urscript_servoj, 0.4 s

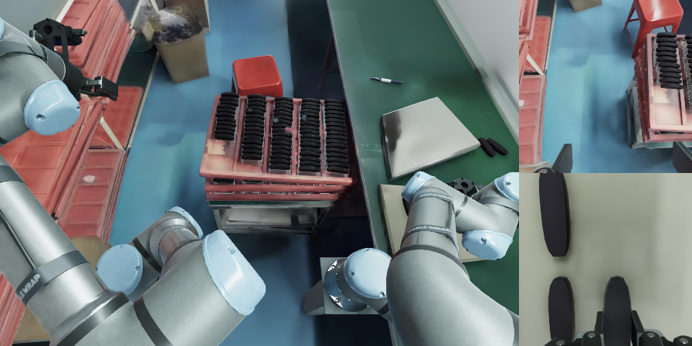R joints -128 -71 -144 -55 90 -39, 141 -581 69, 0 1 -100, 1 -100 -1, 25. L joints -45 -54 -111 -86 71 41, 373 363 404, 45 -1 -89, -1 -100 1, 88. Camera -130 -41 936, 48 1 -88, 1 -100 -1
servoj([-2.2327, -1.2468, -2.5157, -0.9599, 1.5763, -0.6727]) # right
rq_move(181) # right
servoj([-0.7910, -0.9403, -1.9312, -1.5042, 1.2414, 0.7231]) # left
rq_move(0) # left

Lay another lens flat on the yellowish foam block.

servoj([-2.2206, -1.2786, -2.5769, -0.8611, 1.5696, -0.6868]) # right
rq_move(255) # right
